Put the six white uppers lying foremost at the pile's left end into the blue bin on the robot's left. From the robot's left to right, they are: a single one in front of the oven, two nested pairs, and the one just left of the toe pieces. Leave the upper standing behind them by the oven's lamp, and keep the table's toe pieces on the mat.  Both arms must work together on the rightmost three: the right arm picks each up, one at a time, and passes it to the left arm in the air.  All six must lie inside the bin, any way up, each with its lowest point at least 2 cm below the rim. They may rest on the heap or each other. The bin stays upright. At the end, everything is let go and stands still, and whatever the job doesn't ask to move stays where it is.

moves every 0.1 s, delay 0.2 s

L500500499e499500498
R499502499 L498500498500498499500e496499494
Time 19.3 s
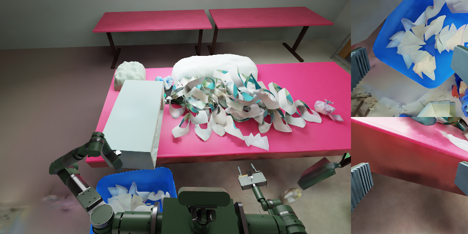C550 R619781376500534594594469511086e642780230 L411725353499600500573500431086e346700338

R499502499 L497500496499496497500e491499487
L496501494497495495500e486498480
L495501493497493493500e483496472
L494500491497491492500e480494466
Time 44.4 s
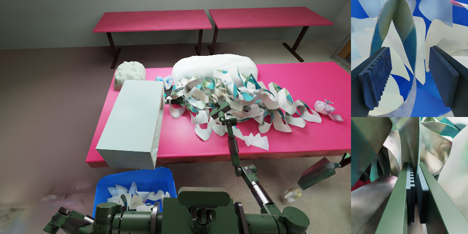C550 R587741496514532594574434512004e598753355 L406828319475580555596515522039e345751296

R502474479e492503496
R503478480e491504495
R502483480
R501492488
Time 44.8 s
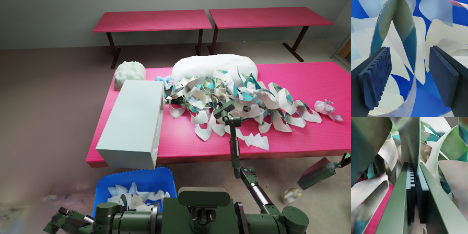C550 R589730486514532594574434512004e597755353 L406828319475580555596515522039e345751296

R500499497
R500500500
hold
hold
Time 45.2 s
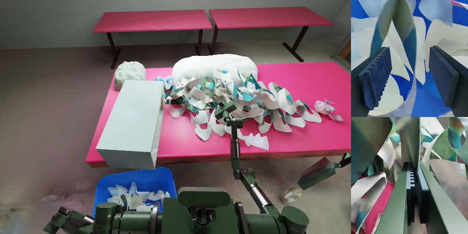C550 R589728483514532594574434511004e596757351 L406828319475580555596515522039e345751296

R496504497499500502497e498502498
R485515486499499509497e495512489
R471528471498498518497e492525477
R460539457496498526497e488533466
R453543443494497532497e485539455
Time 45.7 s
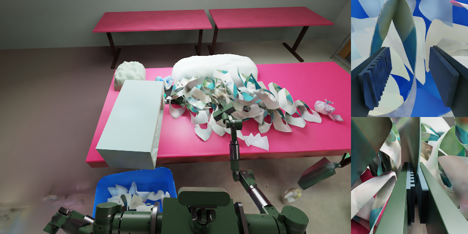C550 R583734477508535593583445514004e593763345 L406828319475580555596515522039e345751296

R448543428492497536497e483542444
R447538417490498539497e482540435
R450531409489498540497e482536429
R455520405487498540497e482529425
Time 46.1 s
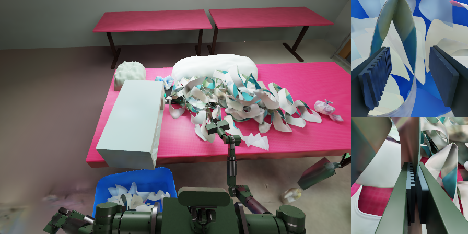C550 R561751448483542589598498519004e586778324 L406828319475580555596515522039e345751296

R463510406486499538497e482521426
R469500411487499534497e483513430
R477494420488499529497e485507437
R484492434489500524497e488502448
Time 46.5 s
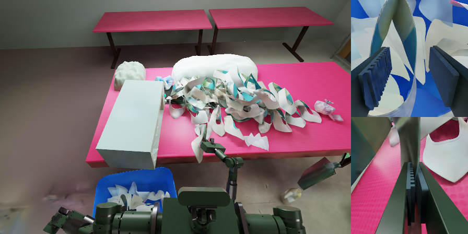C550 R542754404455539580578561515004e578788292 L406828319475580555596515522039e345751296

R490490452491500518497e491499462
R495494472495499510498e494499479
R498498490499500503497e498499491
hold
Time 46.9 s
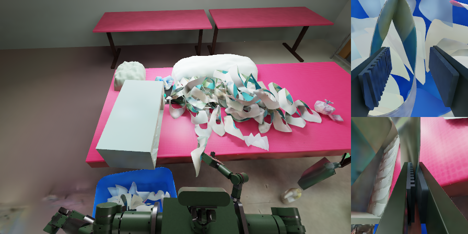C550 R538751387446535576562578508004e574789278 L406828319475580555596515522039e345751296

hold
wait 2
L505501504500500498500e502502502
L521502514501499493500e505506506
L542501528502497486500e511511512
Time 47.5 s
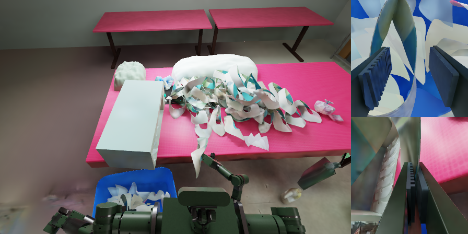C550 R538751386446535577562578508004e574789276 L406829319476580555597515521039e346752297

L562496541502496478500e515514518
L580486550502496472500e518515523
L594471556502496467500e523517526
L604454558502497462500e526516529
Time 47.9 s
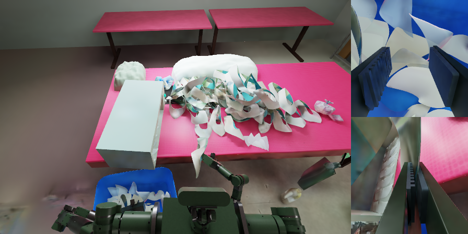C550 R538751386446535577562578508004e574789276 L432827334498583555595484527039e352756303

L608434555502499459500e528515531
L606413549502502458500e530514531
L598397539501504457500e531512530
L584387527501506459500e530509529
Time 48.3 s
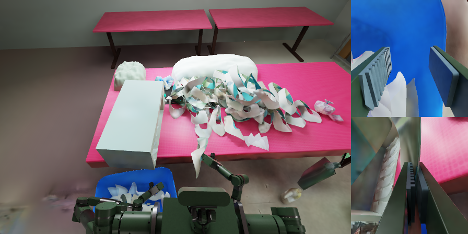C550 R538751386446535577562578508004e574789276 L484794359551565556562427528039e365763317

L568383516501507462500e530507527
L550390506501508466500e526505523
L534404499501508471500e521504517
L520427496501506479500e517503513
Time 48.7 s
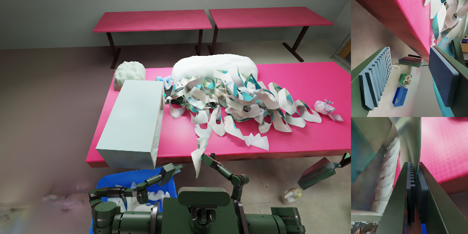C550 R538751386446535577562578508004e574789276 L511746365583527549517404524039e376766326

L510458497501504488500e510501508
L504485499500502496500e503500503
L500497499
hold
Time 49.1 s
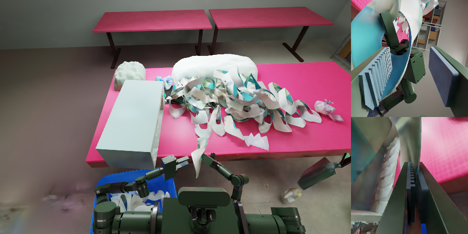C550 R538751386446535577562578508004e574789276 L515730363589514544503403524039e381767330

hold
hold
L512502508501501500500e508500507
L534506521503504500500e522498520
L537506522504505500500e523496522
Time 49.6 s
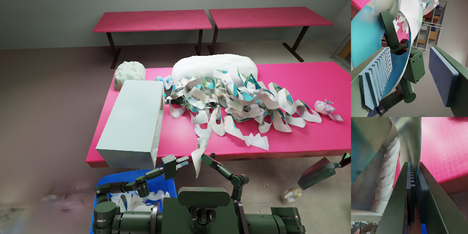C550 R538751386446535577562578508004e574789276 L516730365589513544503403523039e383767332

L518501511502502500500e511498511
L504499502
hold
hold
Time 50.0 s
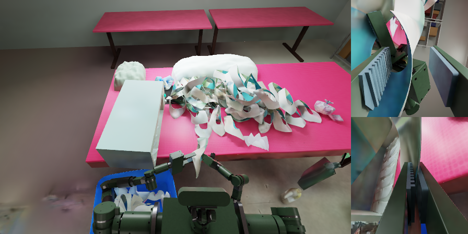C550 R538751386446535577562578508004e574789276 L526732371590512541504402520040e388766337

hold
L500500500500500500460
L500500500500500500460
L500500500500500500476
L500500500500500500493
